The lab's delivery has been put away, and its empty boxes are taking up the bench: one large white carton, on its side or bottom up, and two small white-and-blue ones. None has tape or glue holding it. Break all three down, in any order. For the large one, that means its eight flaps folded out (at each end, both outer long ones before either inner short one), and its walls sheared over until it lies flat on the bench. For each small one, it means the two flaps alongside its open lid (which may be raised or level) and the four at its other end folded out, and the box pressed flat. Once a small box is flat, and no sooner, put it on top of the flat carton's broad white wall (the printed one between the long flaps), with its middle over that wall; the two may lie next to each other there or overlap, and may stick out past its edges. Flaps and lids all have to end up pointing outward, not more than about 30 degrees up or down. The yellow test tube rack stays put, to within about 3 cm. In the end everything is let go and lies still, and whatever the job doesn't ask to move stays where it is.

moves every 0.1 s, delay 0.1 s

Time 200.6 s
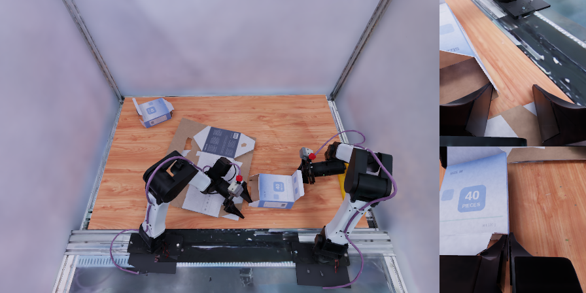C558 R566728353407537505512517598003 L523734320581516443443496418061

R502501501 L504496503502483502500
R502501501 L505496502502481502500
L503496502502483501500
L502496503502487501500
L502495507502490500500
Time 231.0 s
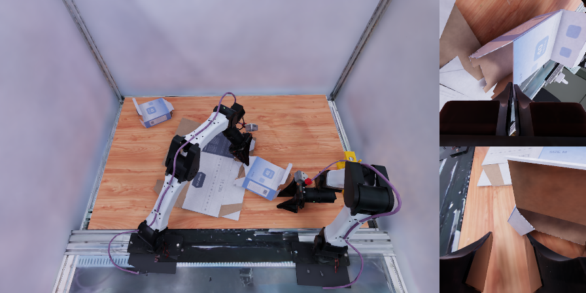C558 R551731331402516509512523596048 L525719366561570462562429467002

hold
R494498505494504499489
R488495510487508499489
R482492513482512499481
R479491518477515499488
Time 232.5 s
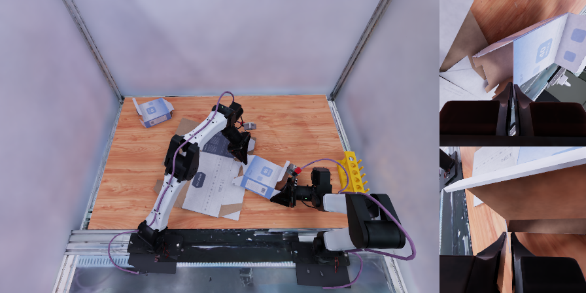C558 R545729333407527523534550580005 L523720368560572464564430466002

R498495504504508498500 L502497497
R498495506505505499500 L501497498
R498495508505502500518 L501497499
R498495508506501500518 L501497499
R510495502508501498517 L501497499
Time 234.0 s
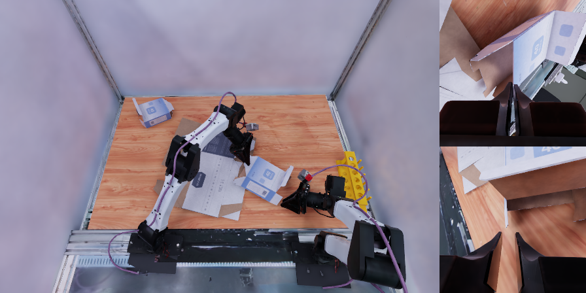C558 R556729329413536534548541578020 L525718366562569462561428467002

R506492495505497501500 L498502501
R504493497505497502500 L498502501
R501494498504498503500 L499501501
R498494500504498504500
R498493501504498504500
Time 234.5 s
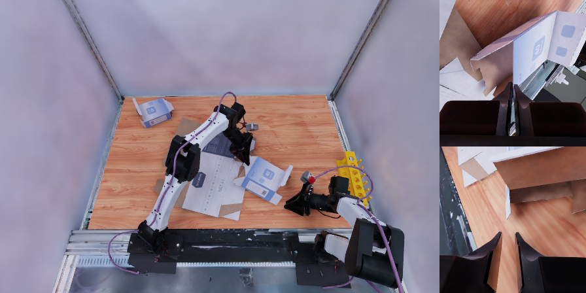C558 R558729327414538533547538579020 L525719366561570463562429467002

R498493502504499504500
R498493503503499504500
R498494504503499503500
R499496503502499502500
R500497503
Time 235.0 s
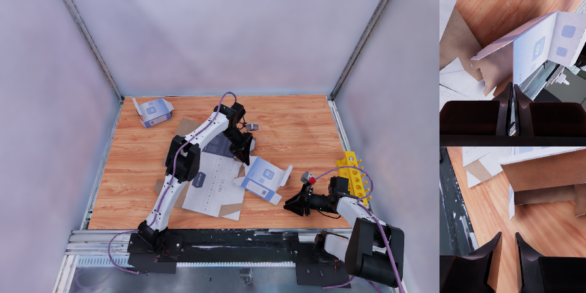C558 R557728327412535532545538581020 L525719366561570463562429466002

R501499503
hold
hold
hold
hold
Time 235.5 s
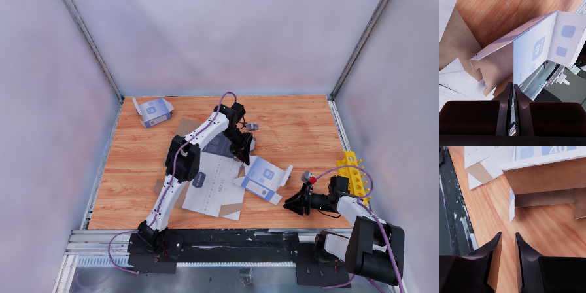C558 R557727327411533532544538582020 L525719366561570463562429466002

hold
L501507502
L502513504
L505519508
L507525511
L508531513
L506538510497500502498
L502539505495500503498
L502535503496500503498
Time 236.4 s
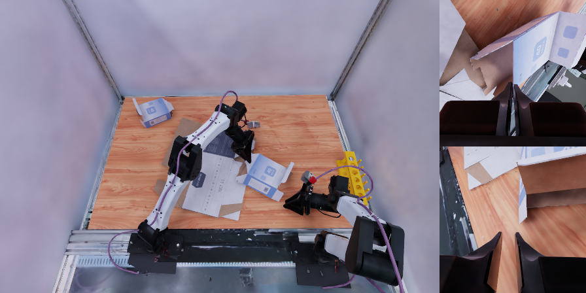C558 R557727327411533532544537582020 L527721370562570465560429464002

L501534502497500503498
L500535502497500503498
L500537501496500503498
L500539501496500503498
L499539500496500504498
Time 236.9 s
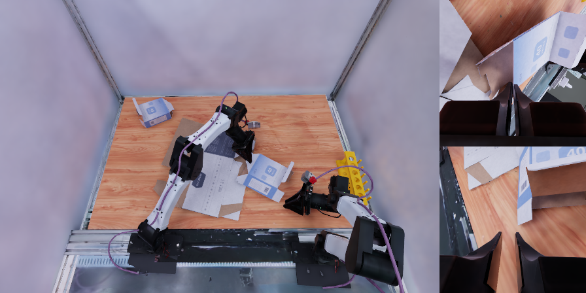C558 R557727327411533532544537582020 L528722371563570466560428464002

L498538499496500504498
L497536498495500504498
L497534497495500504498
L497534497495500504498
L497534497495500504498
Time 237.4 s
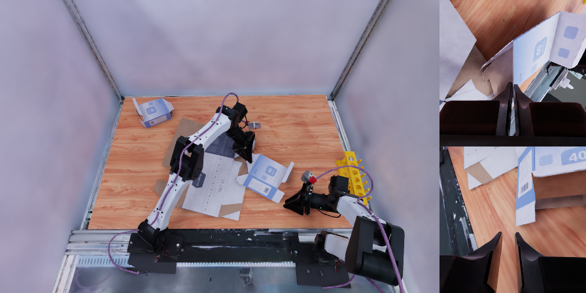C558 R557727327411533532544537582020 L529724372563570466559428463002

L497533497495500504498
L496531496495500504498
L496522496496500504498
L497509498
L499498501
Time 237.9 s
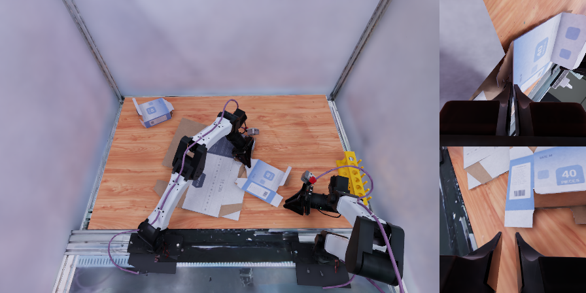C558 R557727327412534532544537582020 L528733370561570462562428467002

L499497502
L499497502
L499497502
L499497502
L499497502
L500497502
L500498502
L500498501
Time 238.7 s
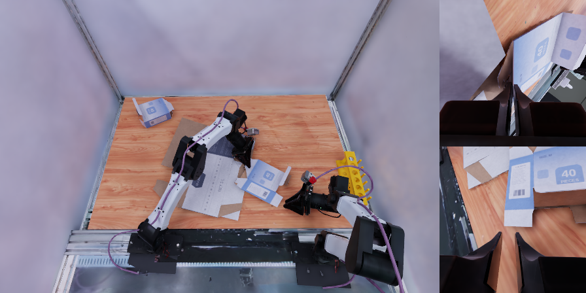C558 R557727327412534532544537582020 L528733370560570462562429467002

L501498501
L501498500
L501488500
L501479500
L501470500
L502464498
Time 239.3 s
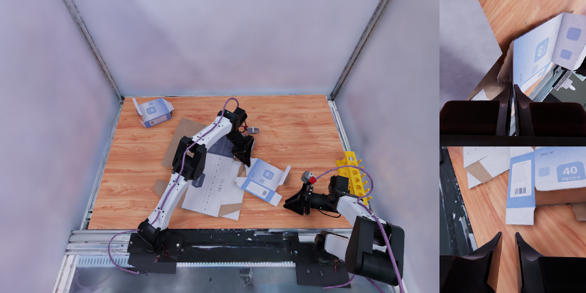C558 R557727327412534532544537582020 L528731372559572465563431465002

L500468494496499498498
L498475491495499498498
R496493502504499495500 L484485484494496499498
R491486504509497490500 L472486479494493498498
R491483505511496489500 L470484479496492497498
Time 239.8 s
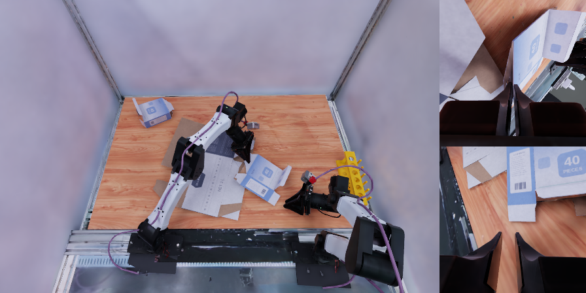C558 R557727328412535533545536582020 L525726370558573464565432466002

R488481506512495487491 L473474488502490493498
R490484507510497486491 L477473494506490491498
R491486506508498486493 L480480491504491493498
R491482509512498485500 L477484487502490494498
R492482511512499484500 L475486486501490494498
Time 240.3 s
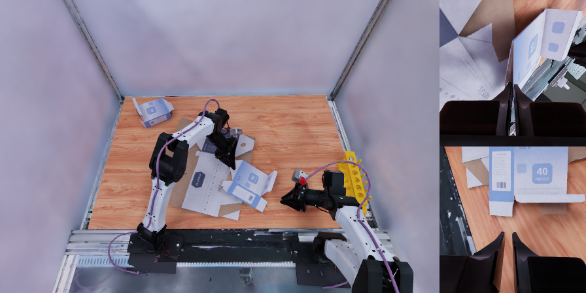C558 R552719329416543532541515590012 L510723364560573469569432473002

R493485509510499486500 L477488485500491494498
R493484509511499485489 L474486486500490494498
R494483509512499484489 L473486486501489494498
R494485508511499485494 L476487484500491494498
R484489509507499488500 L474489483500490495498
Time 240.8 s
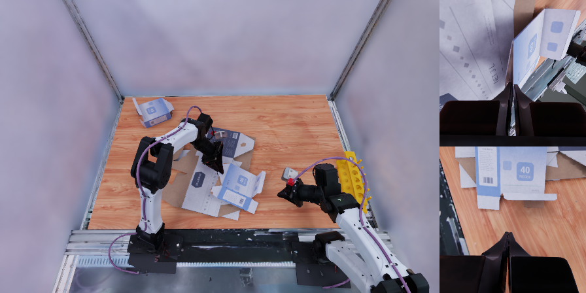C558 R547712331421552533536495593000 L496723358563574476571432480002

R476496510502500490500 L473492484500490494498
R470500510498500492500 L473497481499491495498
R464499515498501494500 L470498479499490495498
R461496519499503495500 L469498480501491494498
R461491518501503497500 L471498480501492494498
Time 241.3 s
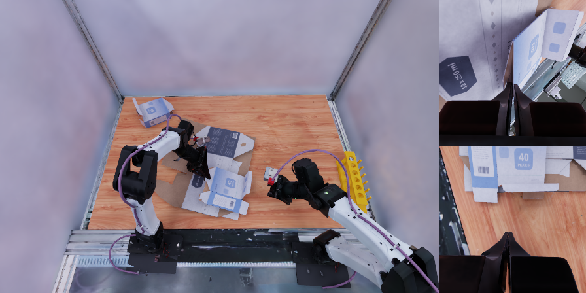C558 R537713331427564525528494596000 L483723352566574484573433490002

R457488519502502498500 L470498480501492494498
R456489519501502498500 L470499480501493494498
R458491517501501498500 L472501478501493494498
R456492516500501498500 L472502477501494494498
R455492515500500498500 L473502476500494494498
